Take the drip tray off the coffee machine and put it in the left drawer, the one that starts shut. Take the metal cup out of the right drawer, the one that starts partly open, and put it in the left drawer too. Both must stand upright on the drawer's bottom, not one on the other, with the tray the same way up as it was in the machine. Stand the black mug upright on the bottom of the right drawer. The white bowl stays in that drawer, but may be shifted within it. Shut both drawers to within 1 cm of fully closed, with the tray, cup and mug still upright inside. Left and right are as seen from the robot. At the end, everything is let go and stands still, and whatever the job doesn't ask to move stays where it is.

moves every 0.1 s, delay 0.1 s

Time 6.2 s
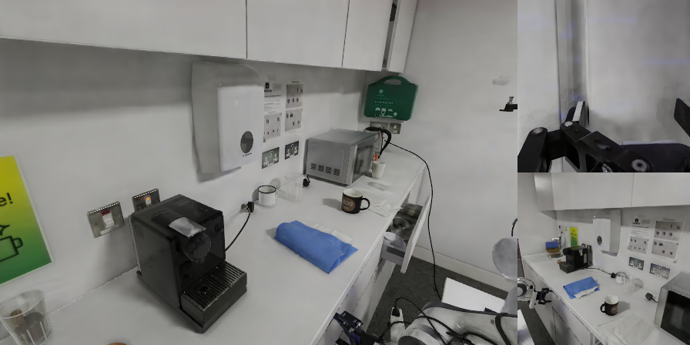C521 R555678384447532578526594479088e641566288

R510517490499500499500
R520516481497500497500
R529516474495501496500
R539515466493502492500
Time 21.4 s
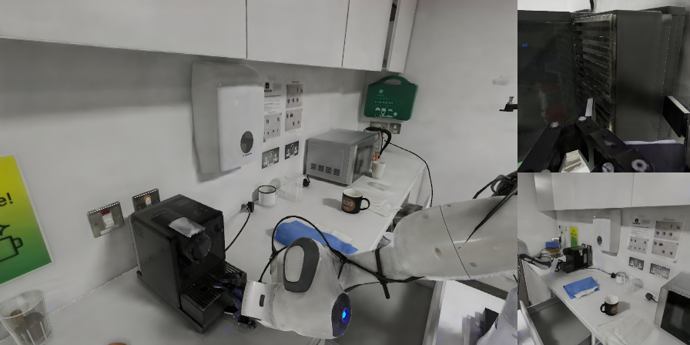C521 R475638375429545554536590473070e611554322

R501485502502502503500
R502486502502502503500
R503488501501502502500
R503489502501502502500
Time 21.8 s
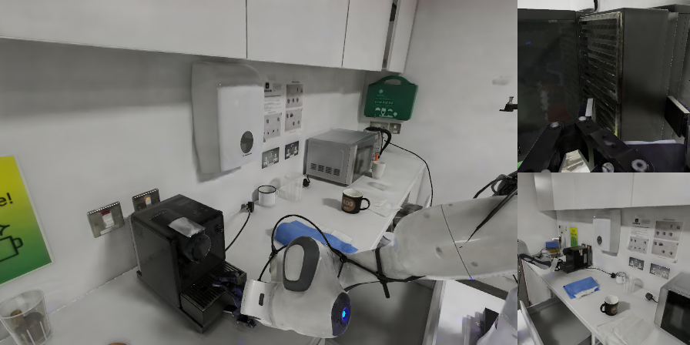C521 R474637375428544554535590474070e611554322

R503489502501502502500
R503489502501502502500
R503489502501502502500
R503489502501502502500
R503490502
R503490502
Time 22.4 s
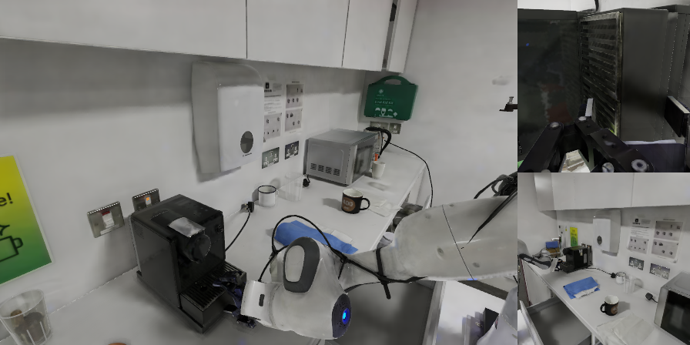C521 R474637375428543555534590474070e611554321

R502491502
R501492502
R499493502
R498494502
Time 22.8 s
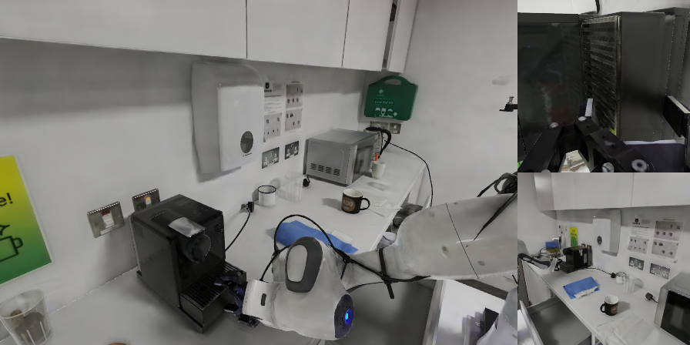C521 R475634375429542556533591473071e613552321

R498500502
R498506502
R498509502
R498510502
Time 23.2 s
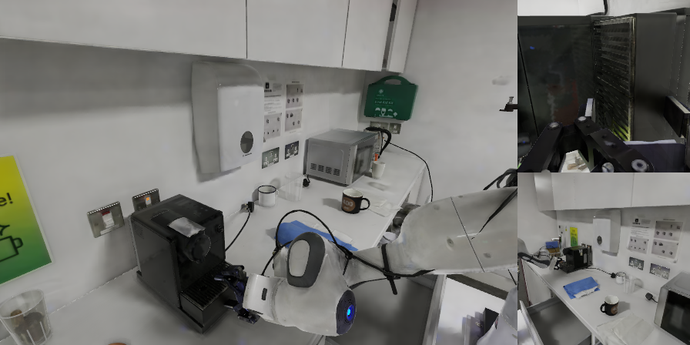C521 R475632375428542556532591473071e614551321

R498510502
R502510499
R505510497
R506509497
R507512495502499499500
R509513494
R508513493
R507514492
R506516492
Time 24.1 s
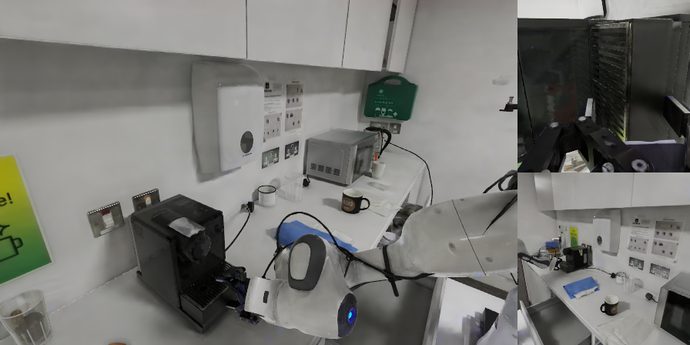C521 R477634375429541557533591475071e614552320

R505517493
R505515493
R504512493
R503510492
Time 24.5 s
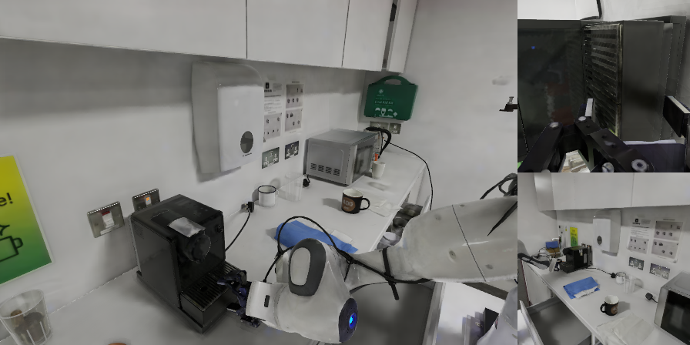C521 R477636375429541557533591475071e613553320

R503508492
R503508492
R503508492
R503507493
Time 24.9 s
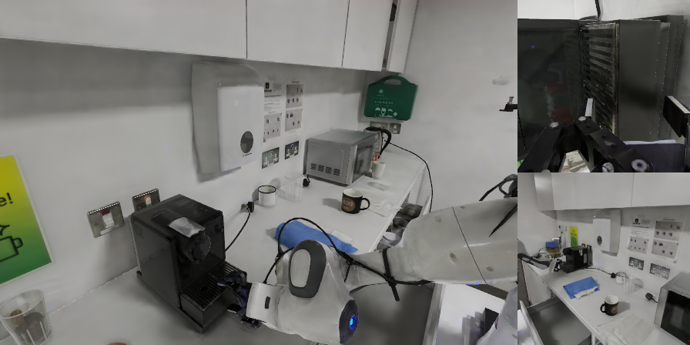C521 R477637374429541557533591475071e613553319

R502505496
R502503499
hold
hold
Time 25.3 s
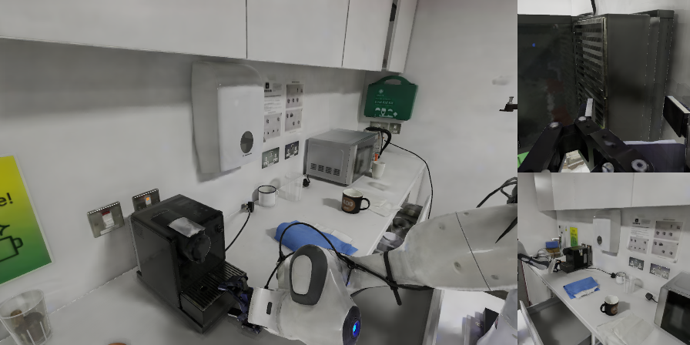C521 R478638373428541557532591475071e614554318

hold
hold
hold
hold
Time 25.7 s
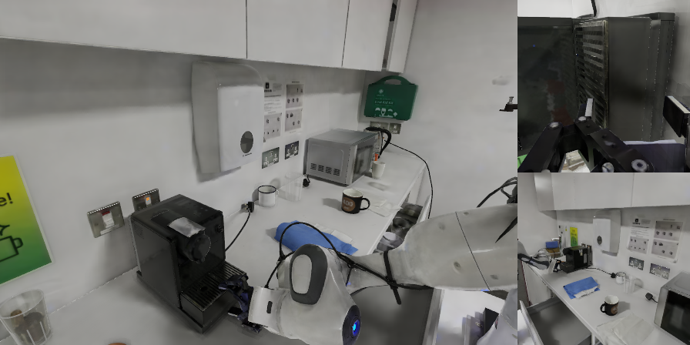C521 R478638373428541557532591475071e614554318

hold
hold
hold
R498500501499500500507
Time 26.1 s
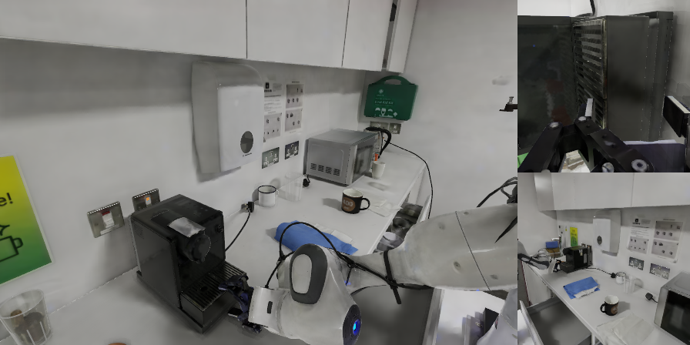C521 R478638373428541556533591475071e614554318

R495499503499500500507
R493499505499500500505
R491498506
R489498505
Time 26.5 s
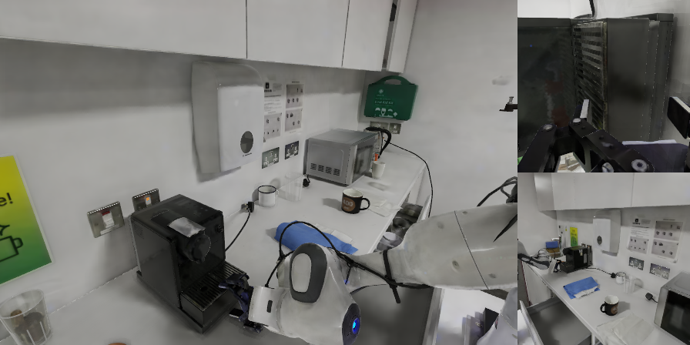C521 R478638374428541556533591474078e613554318

R488498504
R487500503
R487501502
R487502502
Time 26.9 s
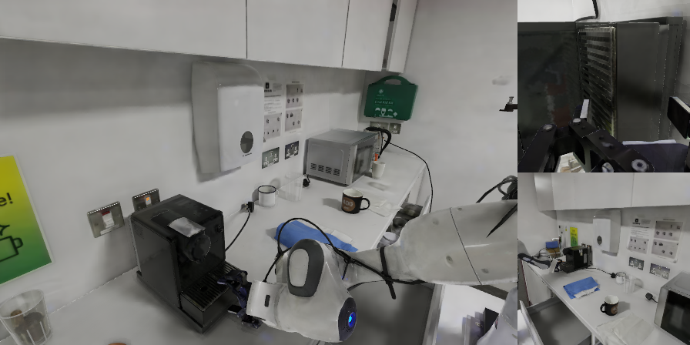C521 R477637376428541556532591474078e612554320

R487504502
R486504502
R486504502
R486504502
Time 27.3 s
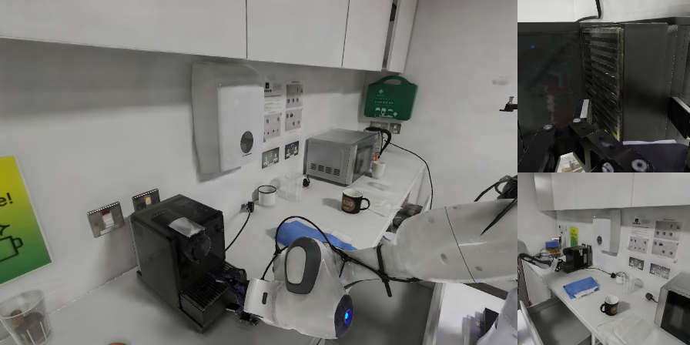C521 R475637377428541556532591474078e611554321

R486504502
R500500500
hold
hold
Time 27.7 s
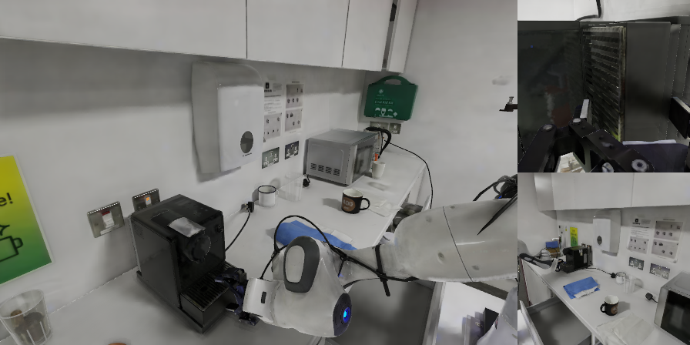C521 R475637377428542556533591474078e611554321

hold
R499496500
R499492501
R498489501
R498486502
R497485502500500500460
R497483502500500500460
R499478501501501501460
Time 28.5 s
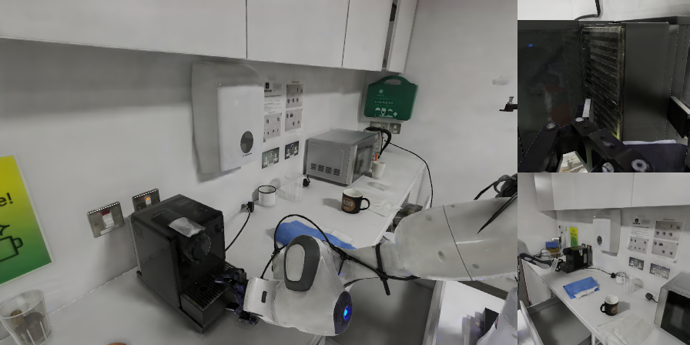C521 R476637376428544554535590473065e611554321

R498471502502501502460
R501464499502501502460
R505459496502501502460
R505460497502502503460
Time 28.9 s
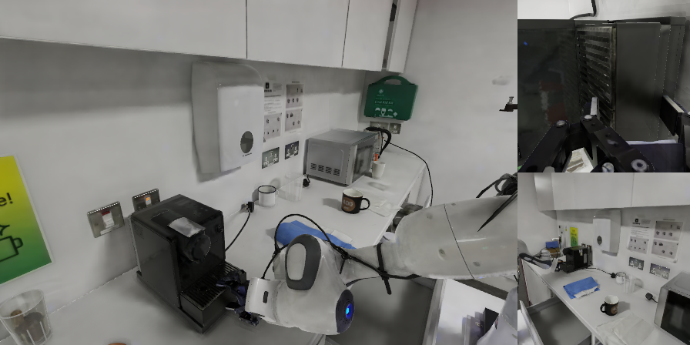C521 R476636376428544554535590473061e612553321

R505464497502502503460
R500500500500500500460
R500500500500500500460
R500505502500500499460
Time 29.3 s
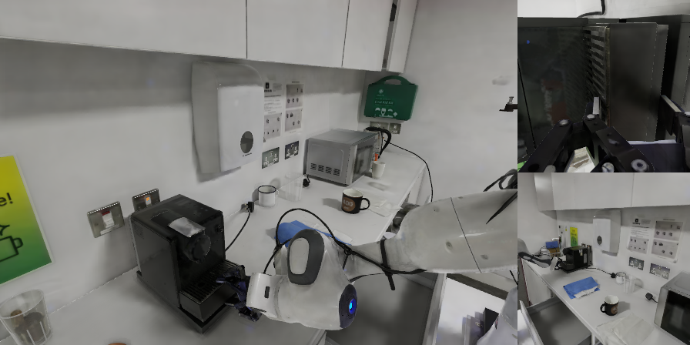C521 R477634376428544553535590473059e613552321

R498503502
R497501501
R497501501
R498498500
R498495500501500501490
R499493499
R500491498
R502489497501501502490
R503487496
R505485495502501502490
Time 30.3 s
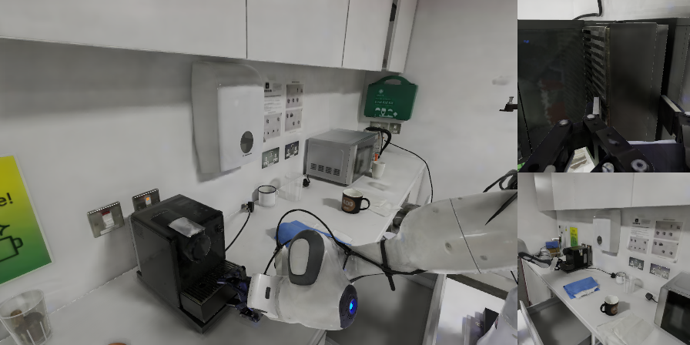C521 R477634375428544553535590474059e614551321

R507483495502502503490
R507484497502502503490
R506486499502502502490
R504488501501502502490
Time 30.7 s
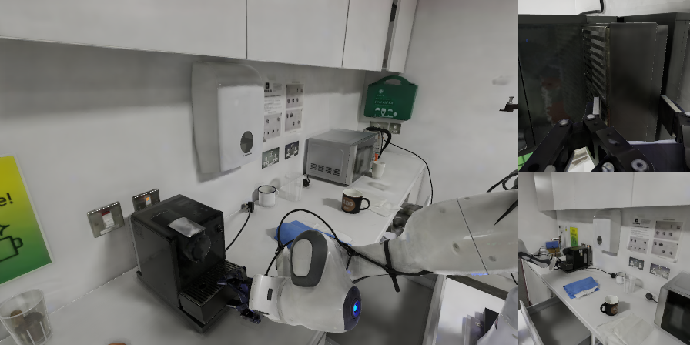C521 R478633373427543553535590474059e615551320

R503489503501502502490
R503489503502502502490
R503489502502502502490
R503490501
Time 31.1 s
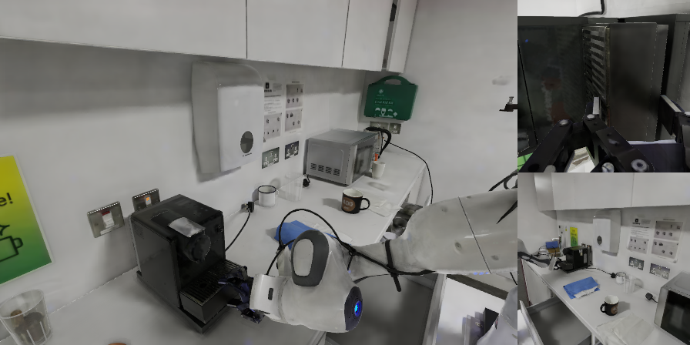C521 R478632374428542554534591474059e615550320

R502493500
R502496500
hold
hold
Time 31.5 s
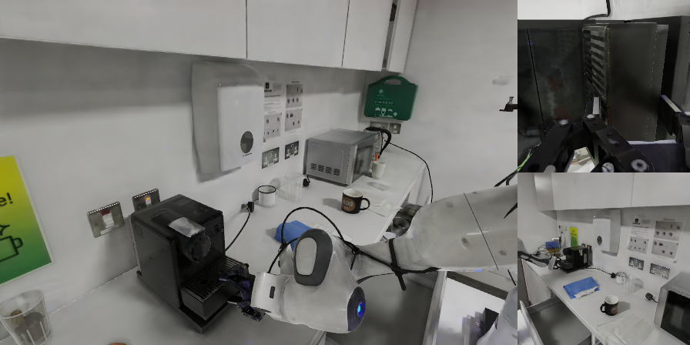C521 R479630374428541555532591474059e617549320

hold
hold
hold
hold
hold
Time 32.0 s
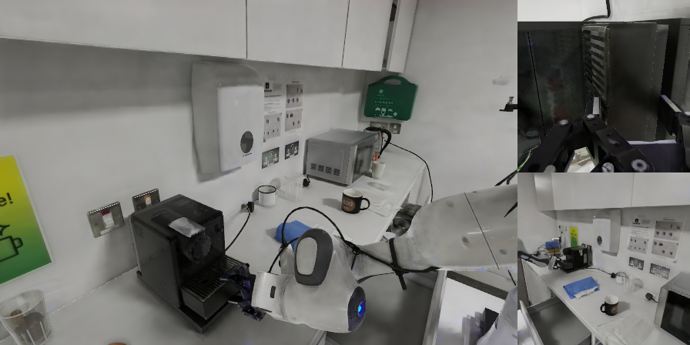C521 R479630374428541555533591475059e617548320

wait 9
R509498494499506500490
R520496489499511500490
R534495481498518500490
R546497476497521499490
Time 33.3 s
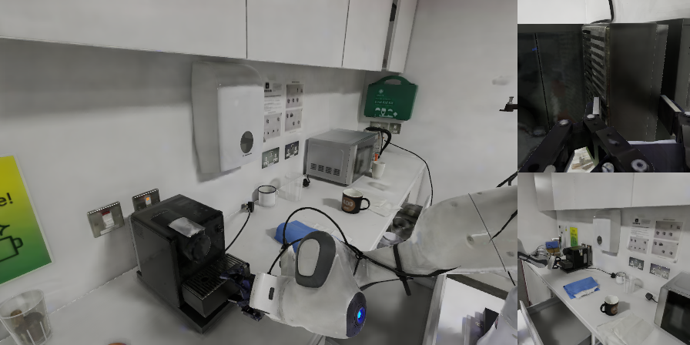C521 R481627373431539562528592474059e620547318

R553498474496523497490
R556498476495523497490
R556498478494523496490
R555498480494523497490
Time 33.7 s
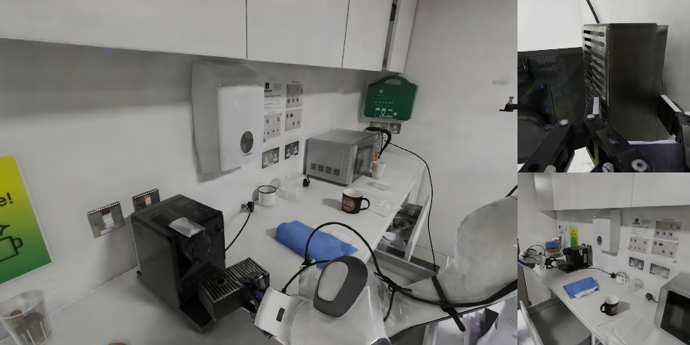C521 R494625364447538576520592467059e628542316

R553499482494523497490e520488498
R552499483494523497490e517492495
R552501484495523497490
R550500486496523498490
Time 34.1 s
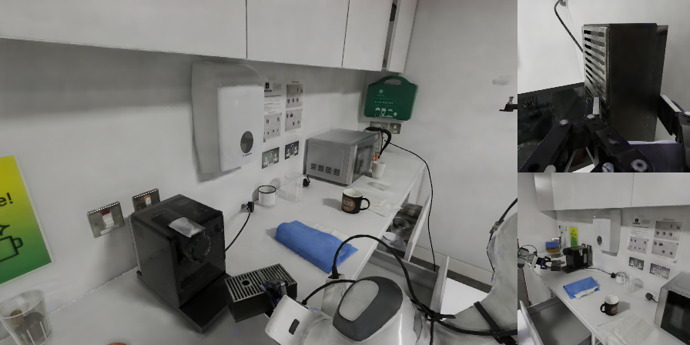C521 R509624359467542585513591460059e633539315

R548500488496523499490
R546501489496523499490
R546503492496524500490
R547504493496524501490
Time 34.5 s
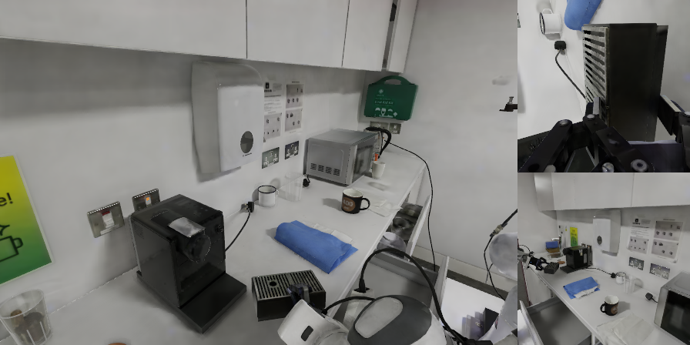C521 R523624356488544589504590456059e636539313

R547506496497524501490
R548507497497524501490
R548508499497525501490
R548509499498525502490e501503495
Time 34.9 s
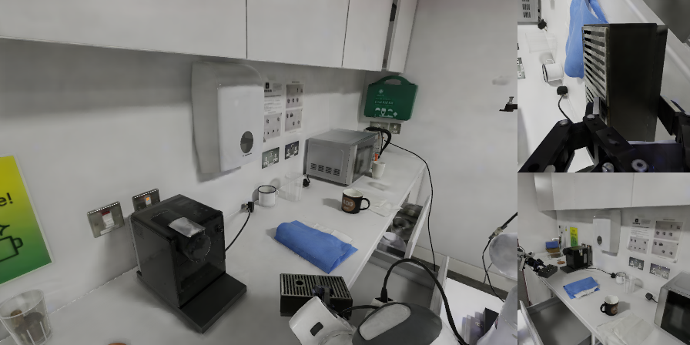C521 R538625356510546588494589455059e636539312

R548509500498524502490e501503496
R548508501498524502490
R548508503499524502490
R549510504499524501490
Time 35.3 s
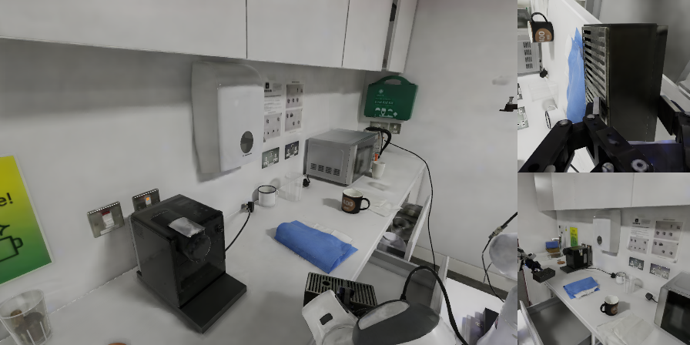C521 R552627356530548582483588455059e637539312

R548512507500522501490
R547514508500521501490
R545516511500518502490
R544518513499516502490
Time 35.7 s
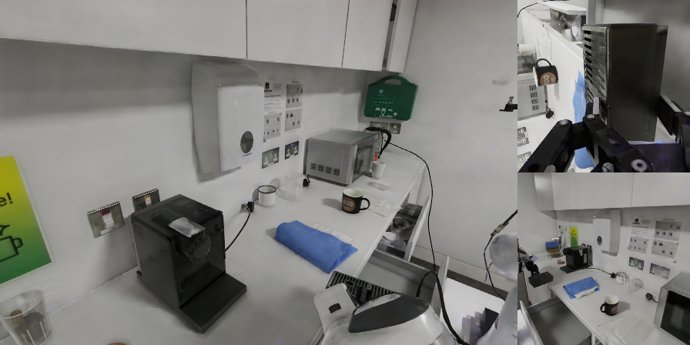C521 R564631359546548575475588460059e637538313

R542520515499514502490
R541522516498512502490e508492505
R537526519498509502490e508493504
R533530522498506503490
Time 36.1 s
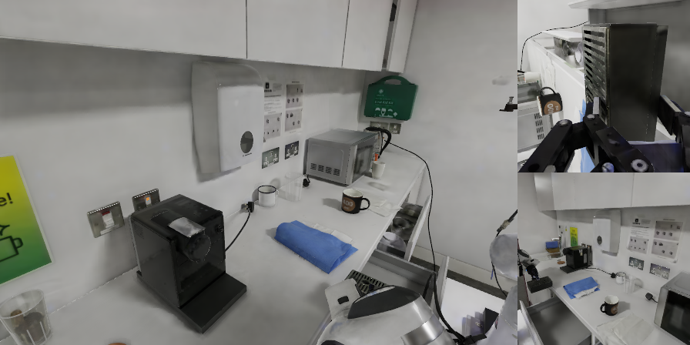C521 R576636365555547569471588463059e637537314

R530533525498504503490
R529535526498503503490
R529535527498502503490
R528535527498502504490
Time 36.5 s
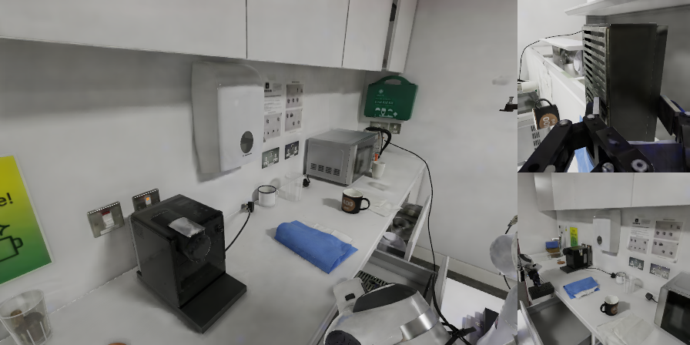C521 R584644373556547568471589464059e638537314

R528535527498502504490
R527535528498501503490e498503498
R527534529499501503490e496505496
R526534531499502503490
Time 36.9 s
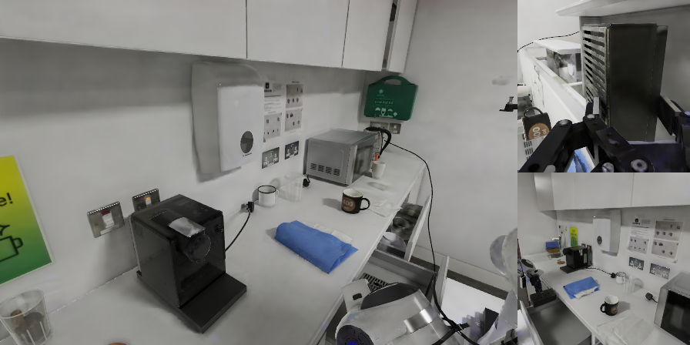C521 R592653380556548568470588462059e637537314

R525535532500502503490
R525535533500502503490
R525537532
R525538530
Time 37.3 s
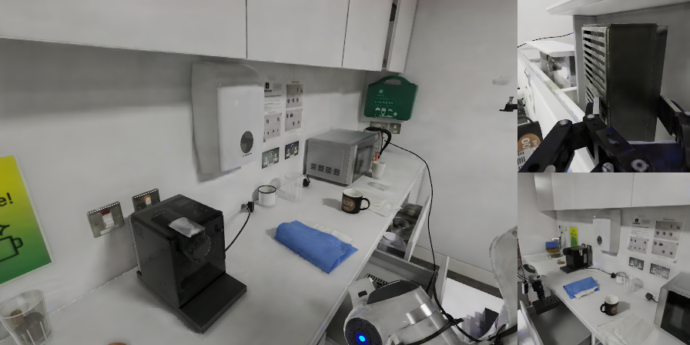C521 R599661390556549567469587461059e635539313

R522541528e477529484
R520543526e474534483
R515544523
R511543520
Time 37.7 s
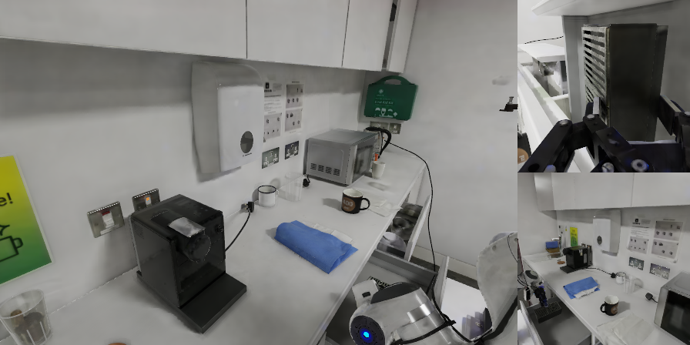C521 R605672396556550566468586461059e630545311

R508537516
R506533514
R504528511
R502525509
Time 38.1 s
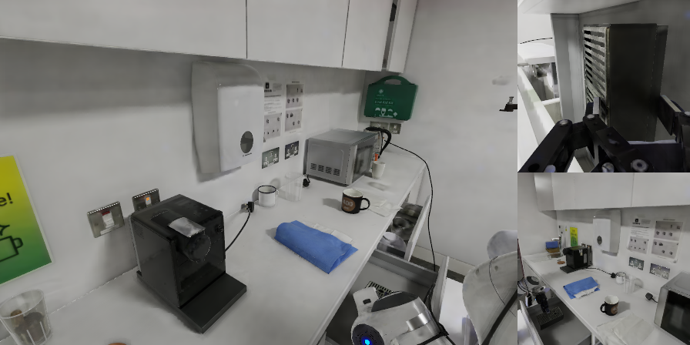C521 R608680400556549567468587462059e624552308

R501522507
R500519506
R501517505
R501517505
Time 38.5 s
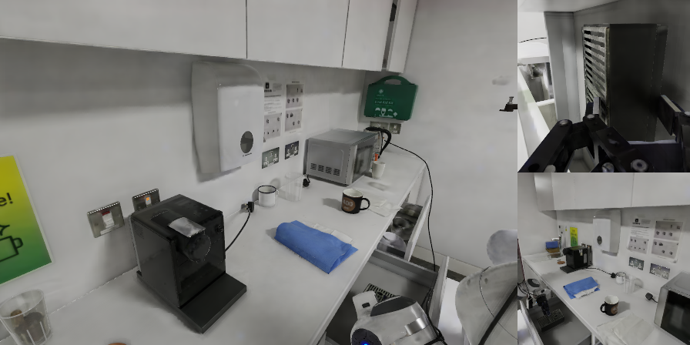C521 R608684401555549567469587462059e621556308

R502517505
R502518506
R502515505
R501513504
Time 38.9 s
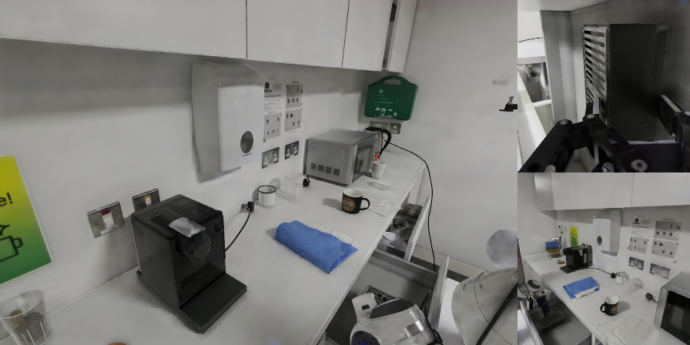C521 R609687402555549567469587462059e620557307

R501510503500501501514
R500509502500501501514
R501509502500502501514
R501509502499502501507
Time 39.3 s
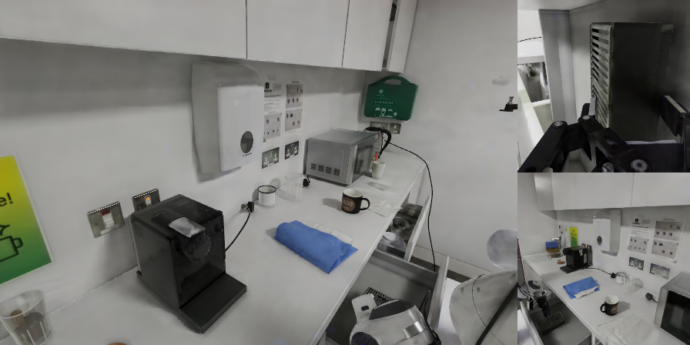C521 R609687402556548568469587463073e619559307

R501508502
R500506502
R499504501
R499502500
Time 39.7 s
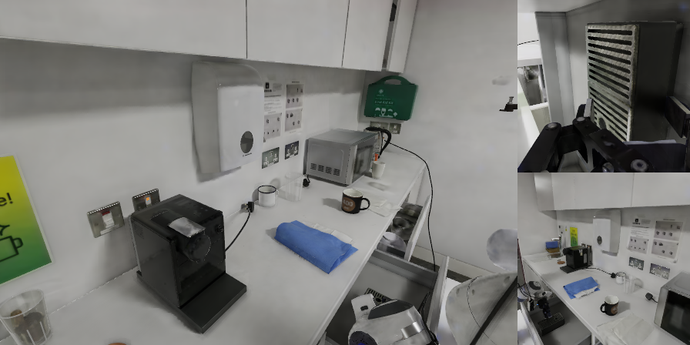C521 R609689403556549566468587463073e618560308

hold
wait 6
R496498494
R492497489
R490494485
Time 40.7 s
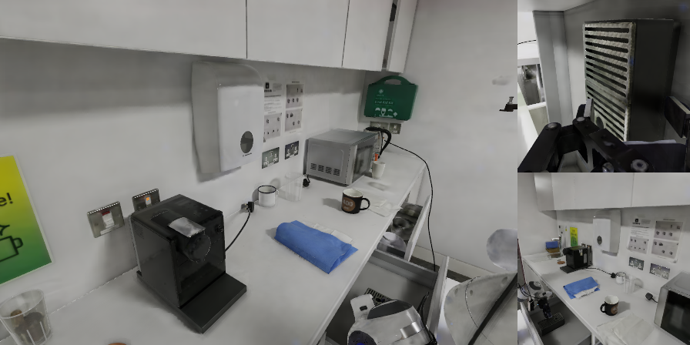C521 R608690402556550566468587462073e618560307

R490491483
R493480483
R496469485
R500459491
